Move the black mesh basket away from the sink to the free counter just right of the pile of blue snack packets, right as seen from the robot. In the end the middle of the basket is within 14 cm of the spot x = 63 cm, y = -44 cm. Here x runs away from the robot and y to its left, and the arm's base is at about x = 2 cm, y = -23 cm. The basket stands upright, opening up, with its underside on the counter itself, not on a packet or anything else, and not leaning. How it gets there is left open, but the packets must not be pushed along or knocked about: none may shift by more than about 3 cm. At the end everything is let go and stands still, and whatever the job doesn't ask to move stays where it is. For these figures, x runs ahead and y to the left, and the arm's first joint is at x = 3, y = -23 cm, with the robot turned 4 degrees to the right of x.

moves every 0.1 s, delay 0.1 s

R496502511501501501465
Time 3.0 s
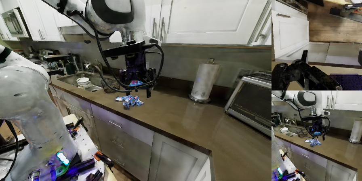C526 R503552332507597476415519550088e394454297

R492505522502502501465
R487507535504503502467
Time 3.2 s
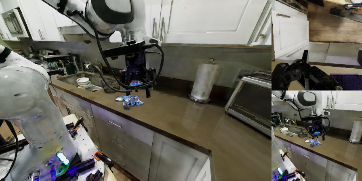C526 R503552332507597476415519549078e394454297

R483510546505504503483
R483510547505505503500
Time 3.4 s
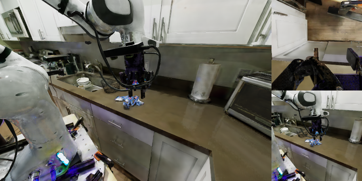C526 R500553338506597478415516551053e395454297

R483511548505505503500
R484510549506506503500
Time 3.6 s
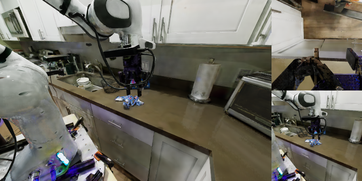C526 R498554343505598480416515552053e397453297

R484510550506506503500
R489506538505505502500
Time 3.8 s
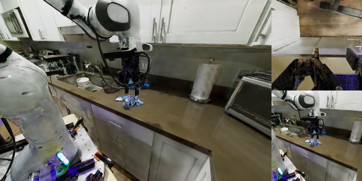C526 R495556350503598482416512554052e398453298

R489505538504505502500
R488505542505506503500
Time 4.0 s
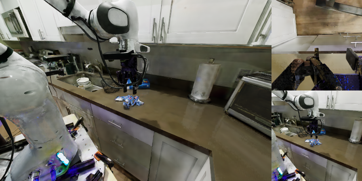C526 R493558356502599484417510555052e400452299

R486506548506506503500
R490505539504505503500
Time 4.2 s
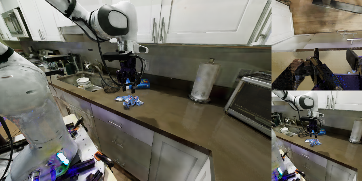C526 R491558360501599486418508557052e401452300

R489506540504505503500
R488506542505505503500
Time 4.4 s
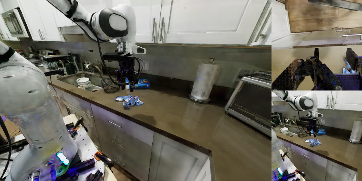C526 R489560367499599488419506558052e404451302

R486507548505506503500
R489505538504505503500
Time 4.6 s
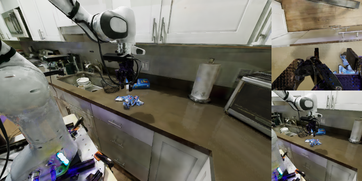C526 R487561372498600491420504560052e406450304

R489505540504505503500
R488506543505505503500
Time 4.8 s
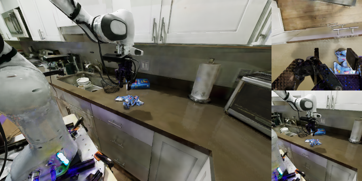C526 R485562376497600492420503561052e407450305

R486507549506506503500
R488505539504505503500
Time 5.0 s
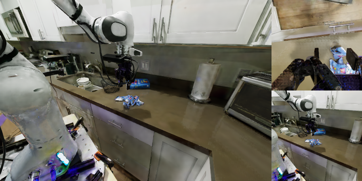C526 R484563381496600494421500562052e409449307

R488506540504505503500
R487506543504506504500
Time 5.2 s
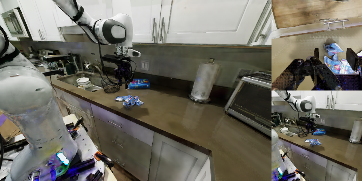C526 R482564387495600496422498563052e411449309

R485507549505506504500
R488505540504505503500
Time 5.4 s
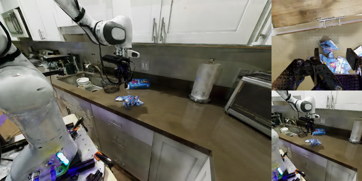C526 R479565393493600499424495565052e413449312

R488506541504505503500
R487506544505506503500
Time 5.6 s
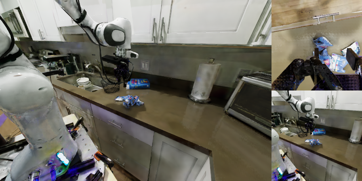C526 R478566397492600500424494565052e414449314

R484507549506506504500
R487505539504505503500
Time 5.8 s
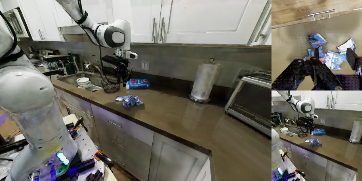C526 R476567402491600502426492566052e416448316

R487506540504505503500
R487506543505506504500
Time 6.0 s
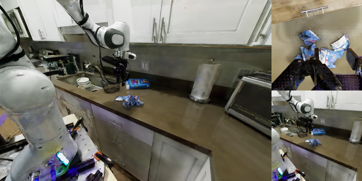C526 R474569408490599504427490567052e417449319

R485507550506506504500
R488505540504505503500
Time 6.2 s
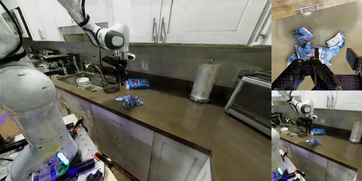C526 R472570413489599507428488568052e419449322

R487506541504505503500
R486506544505506504500
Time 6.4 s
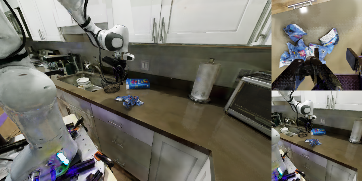C526 R470571418488599508429486569052e421449325

R484507549506506504500
R487505539504505503500
